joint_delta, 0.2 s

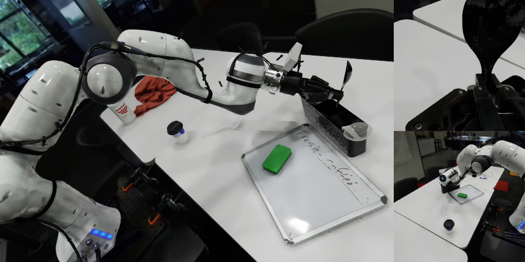R joints -6 70 -19 -66 -79 140 -67, 769 -376 160, 29 -86 -42, -90 -39 18, 13. Camera 215 -632 684, 29 73 -62, 66 -62 -42

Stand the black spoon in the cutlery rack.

R492513501518501506500487
